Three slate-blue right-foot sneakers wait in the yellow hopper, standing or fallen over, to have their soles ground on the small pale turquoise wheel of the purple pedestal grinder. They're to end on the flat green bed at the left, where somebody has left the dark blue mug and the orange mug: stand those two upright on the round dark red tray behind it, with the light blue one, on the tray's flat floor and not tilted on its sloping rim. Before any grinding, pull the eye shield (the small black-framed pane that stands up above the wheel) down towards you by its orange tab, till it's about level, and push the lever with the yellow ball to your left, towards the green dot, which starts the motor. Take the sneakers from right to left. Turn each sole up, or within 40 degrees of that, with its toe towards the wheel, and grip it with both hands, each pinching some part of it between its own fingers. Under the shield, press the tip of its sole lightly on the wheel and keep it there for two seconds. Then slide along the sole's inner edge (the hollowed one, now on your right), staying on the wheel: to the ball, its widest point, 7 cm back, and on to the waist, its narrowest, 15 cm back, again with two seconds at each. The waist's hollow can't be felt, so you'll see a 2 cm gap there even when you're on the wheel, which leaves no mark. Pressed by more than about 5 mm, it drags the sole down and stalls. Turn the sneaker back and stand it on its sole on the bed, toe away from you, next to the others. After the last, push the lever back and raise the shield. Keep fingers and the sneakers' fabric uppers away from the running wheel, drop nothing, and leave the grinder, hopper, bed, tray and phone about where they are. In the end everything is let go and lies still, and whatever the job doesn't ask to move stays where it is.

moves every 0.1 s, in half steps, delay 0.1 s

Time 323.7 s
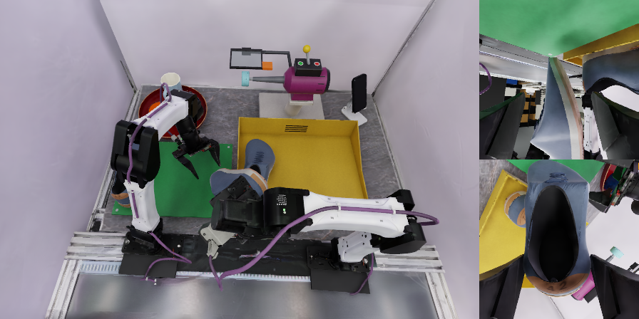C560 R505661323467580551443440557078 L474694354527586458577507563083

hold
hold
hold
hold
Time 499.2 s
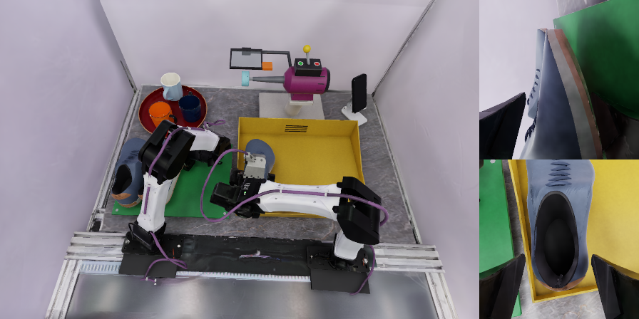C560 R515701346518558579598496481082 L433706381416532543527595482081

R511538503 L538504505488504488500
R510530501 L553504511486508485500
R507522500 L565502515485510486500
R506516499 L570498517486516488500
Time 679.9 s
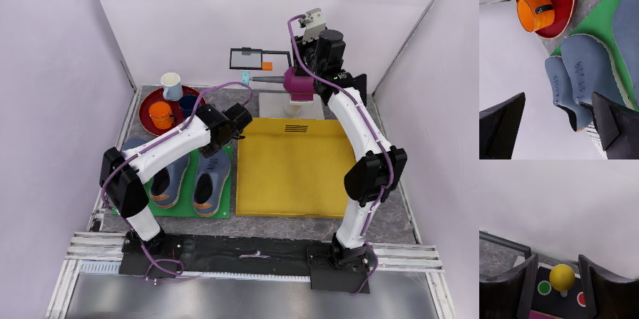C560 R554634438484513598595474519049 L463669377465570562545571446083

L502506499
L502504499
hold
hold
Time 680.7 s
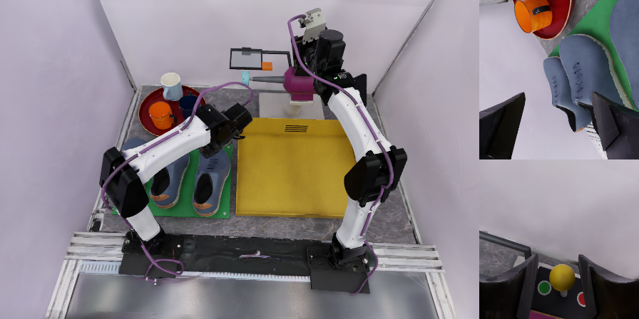C560 R554634438484513598595474519044 L463670377466571562546570445083

R500498500502502499462
R495502499500498500479
R495502499500498500479
R496502498500498500479
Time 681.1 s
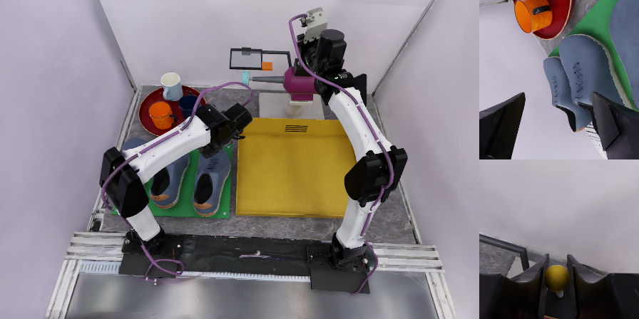C560 R555633438486513598595474517022 L463670377466571562546570445083

R504500500501500513490
R512496500501500525490
R521494499500500539490
R522492498499498549490
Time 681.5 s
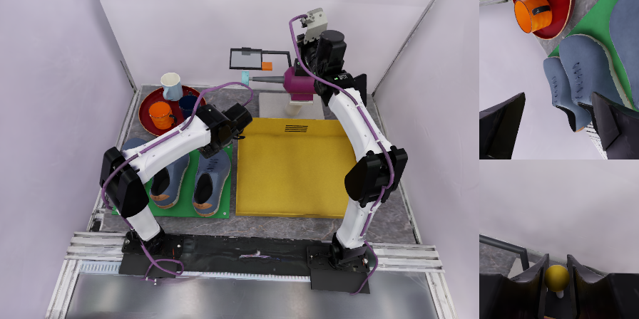C560 R555633438485511598595476517022 L464670377465571562546570445083

R531492498499500557490
R539490500498502559490
R548490499499506561490
R556488500499508561490
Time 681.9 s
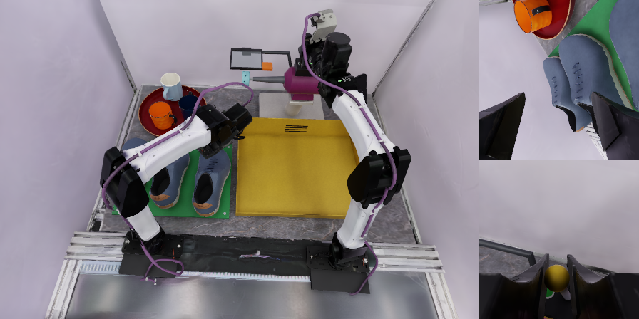C560 R554633438479507597598494521022 L464670377465571562545570445083

R566488501499512561490
R568490501497512562490
R571492502497512562490
R574494503496512560490
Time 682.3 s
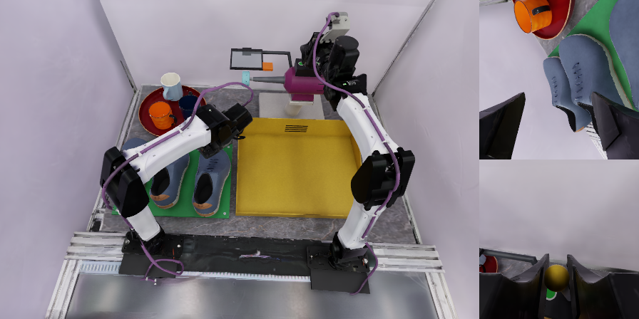C560 R556632438477501597596516522022 L464670377465571562545570445083

R576496504496514560490
R578498503496514560490
R581500503494514561490
R584500504494514561490
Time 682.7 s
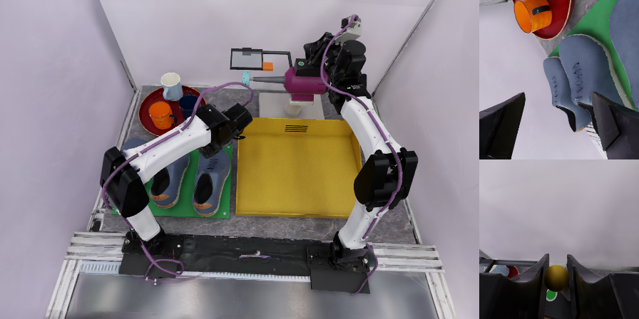C560 R558631438477495597590538523022 L464670377465571562545570445083

R576502504494514548490
R572502504493516535490
R568502504493516523490
R565502503492518518490
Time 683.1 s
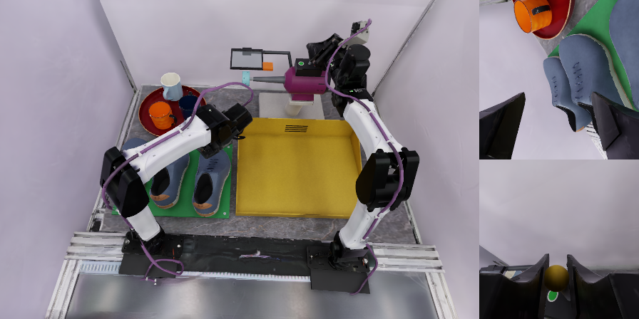C560 R560631438477492597582552524022 L463670377465571562545570445083

R565502503491518517490
R565502503493518516490
R552502502493516516490
R540502502494514510490
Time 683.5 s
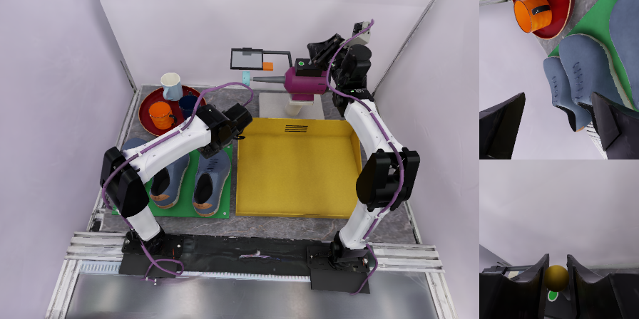C560 R560631438477492597580555523022 L463670377465571562545570445083

R531500501496512505490
R523500500496512505490
R517500501496510505490
R512500500496510505490
R506500499496508505490
R506500499496508505490
R506500499496508505490
R507500500496508505490
R507500500496508505490
R506500499496508505490
R507500500496508505490
R507500500496508505490
R507500500496508505490
R507500500496508505490
R507500500496508505490
R507500500496508505490
R507500500496508505490
R507500500496508505490
R507500500496508505490
R507502500496508505540
R507500500496508505540
R506500499497508502540
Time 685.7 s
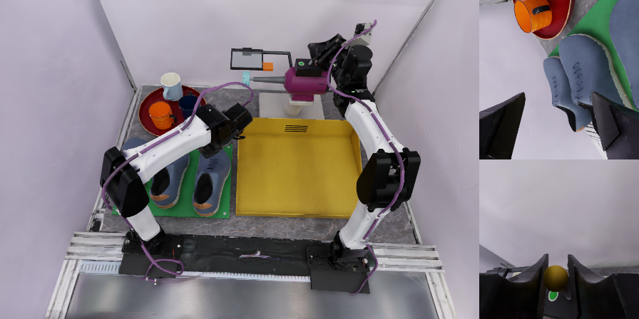C560 R563631438480493598578559520041 L464670377465571562545570445083

R477502497500496496513
R459506497500490493509
R457508498500488493505
R461508497500488493500
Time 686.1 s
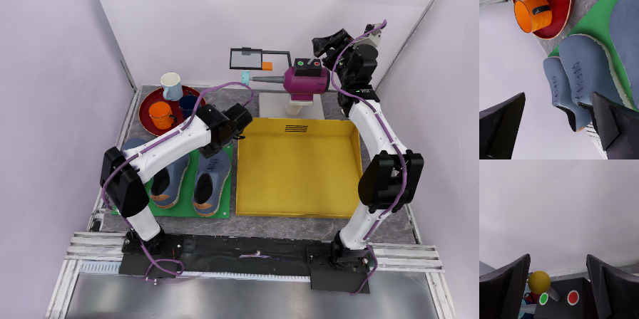C560 R567630438487493599578561514070 L464670377465571562545570445083

R477508500500492493500
R494508501500496493500
R502508480500496496500
R508510455
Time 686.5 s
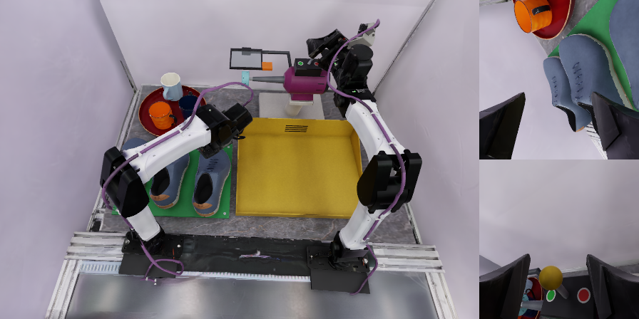C560 R563631437484494599579559517070 L464670377465571562545570445083

R511508433
R514484422507498500500
R505476418511496498500
R503472422514496496500
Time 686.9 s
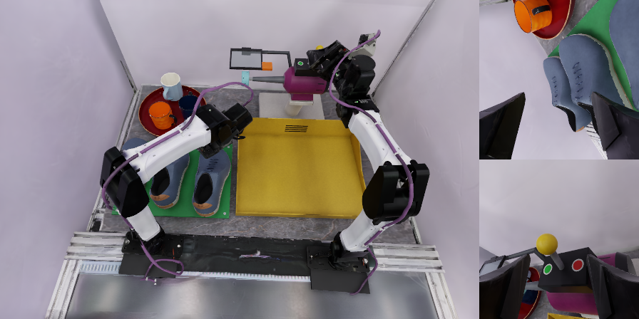C560 R563635428482497598579559516070 L464670377465571562545570445083

R481476428522494487500
R458474432530492480500
R454476450528492481500
R438490467530492480500
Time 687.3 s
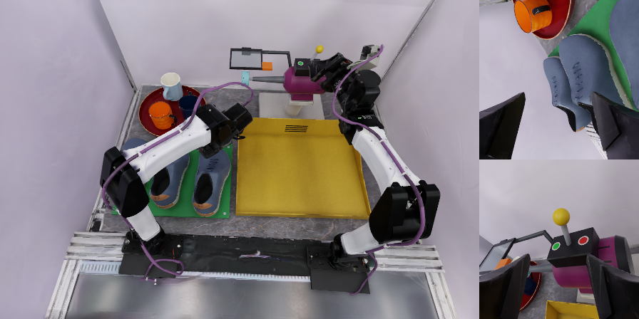C560 R561634416479492597582552522070 L464670377465571562545570445083

R438502478533494478500
R440516482532496479500
R435520485535494477460
R438514490538496478460
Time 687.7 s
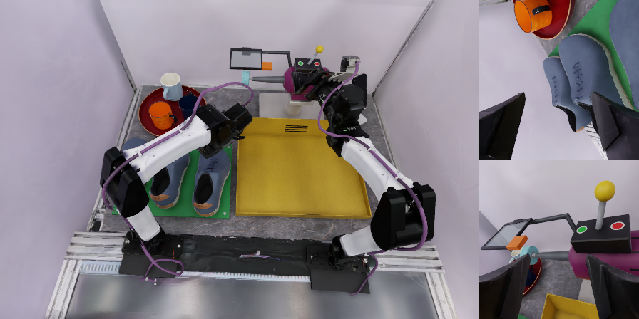C560 R549637411469485594585540534065 L464670377465571562545570445083

R450512497537498480460
R445530505535498481467
R445536509534498482472
R448536510532498483488
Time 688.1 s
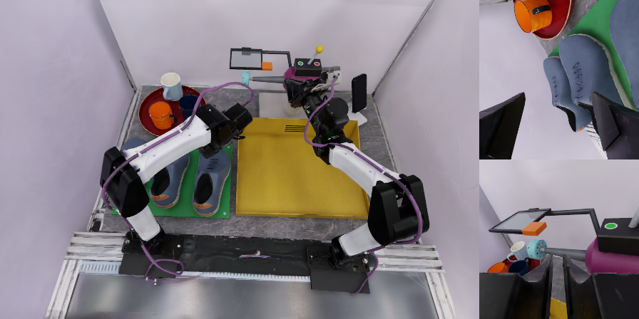C560 R539641410462474589586524544006 L464670377465571562545570445083

R463522508525500487500
R473512505524502490500
R479506503524502493500
R477514504519500493500
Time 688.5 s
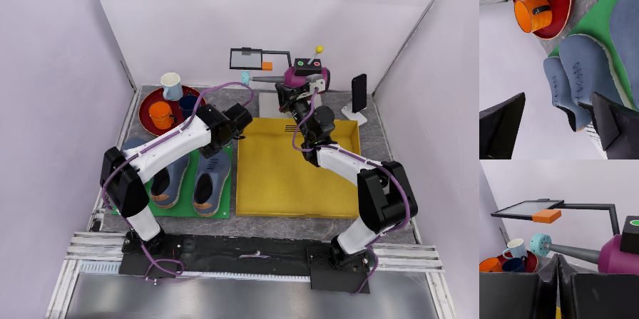C560 R532646411458468585587512548000 L464670377465571562545570445083

R476526507515500494500
R481526507510500494500
R484522505510500497500
R484520505507498496500
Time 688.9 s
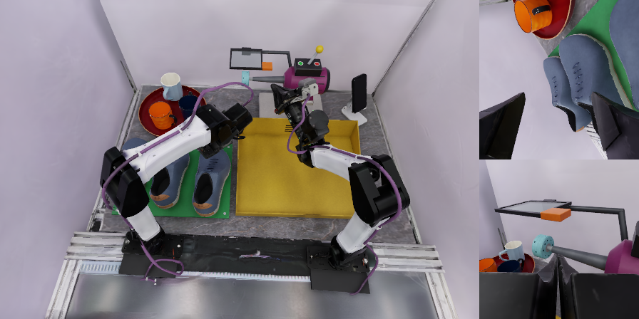C560 R529647412456463582587505549000 L464670377465571562545570445083

R483522503507498496500
R481524504507498496500
R483522503505498497500
R488520503
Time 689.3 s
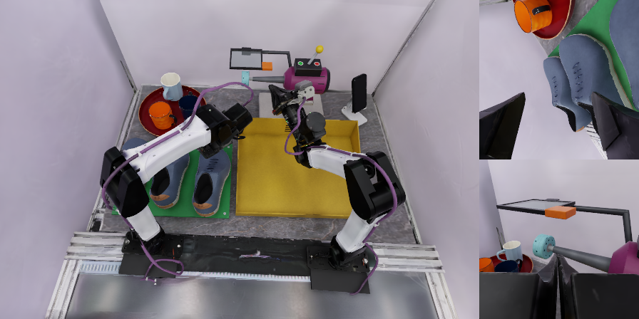C560 R527649412455461581587501549000 L464670377465571562545570445083

R492514502
R494512501
R494514501
R494516501
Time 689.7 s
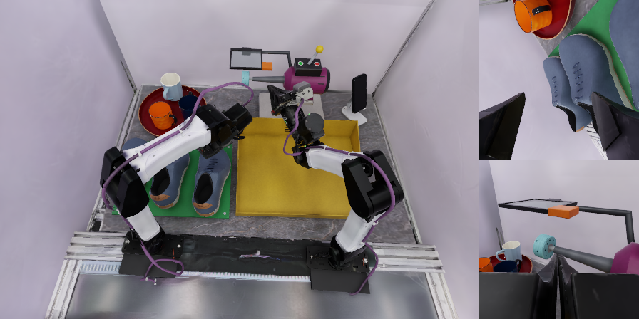C560 R527649412455460580587499549000 L464670377465571562545570445083

R495516503
R497512502
R498506501
hold
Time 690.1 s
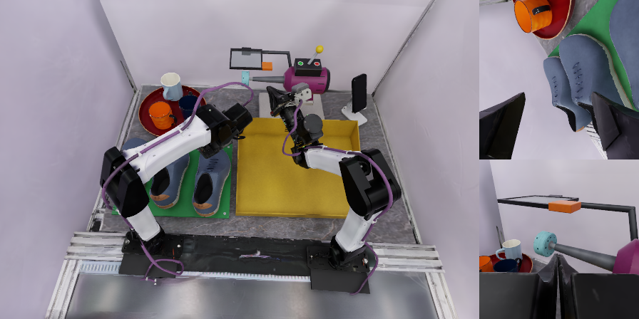C560 R526651412454461580587499549000 L464670377465571562545570445083

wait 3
R488492519
R476484538
R467474554501498502500
R462462562
R473456549
